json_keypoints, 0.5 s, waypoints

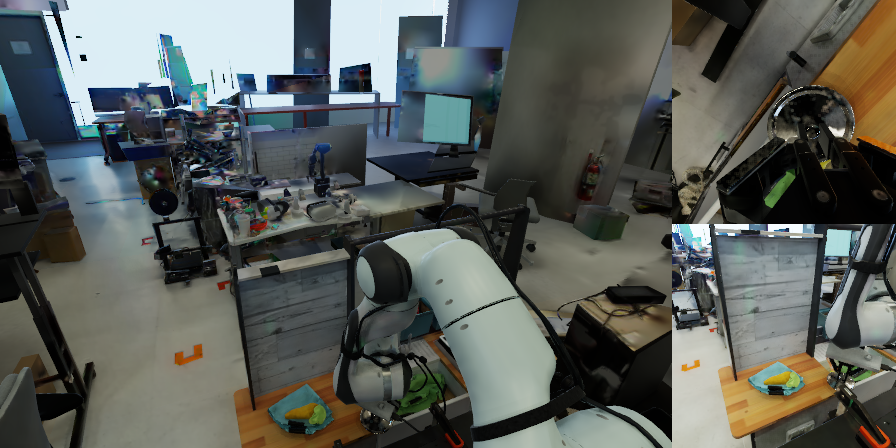R 503 -34 32, 4 -4 -100, 77 64 0, 17. Camera -129 317 997, 85 -30 -43, -33 -94 0
{"arm": {"points": [499.0, -29.1, 151.6, 489.1, -45.5, 31.8, 517.3, -21.9, 31.9]}}

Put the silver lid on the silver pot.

{"arm": {"points": [514.8, -131.0, 236.6, 511.3, -142.1, 116.8, 521.6, -125.0, 116.5]}}
